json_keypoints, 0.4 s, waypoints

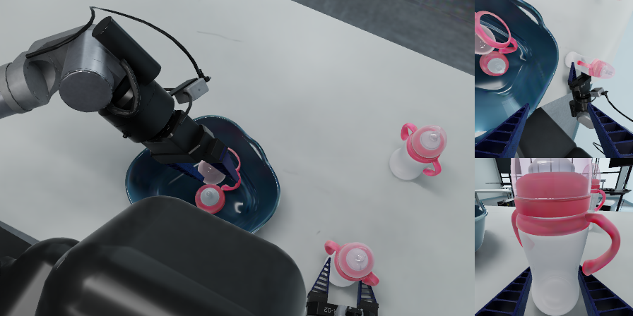R 278 -197 49, 96 27 -12, 27 -96 0, 60. L 289 72 213, -1 -67 -74, 14 -74 66, 81. Camera 90 -62 1037, 28 14 -95, 44 -90 0
{"right": {"points": [163.0, -228.5, 63.7, 267.1, -158.1, 49.1, 288.4, -235.0, 49.1]}, "left": {"points": [290.0, 152.4, 301.8, 296.1, 35.0, 245.9, 282.3, 109.3, 179.3]}}

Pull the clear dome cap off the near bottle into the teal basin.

{"right": {"points": [165.2, -227.2, 88.8, 271.6, -173.3, 65.2, 283.7, -210.9, 67.2]}, "left": {"points": [289.9, 152.2, 301.9, 296.0, 35.1, 245.7, 282.4, 109.1, 179.5]}}
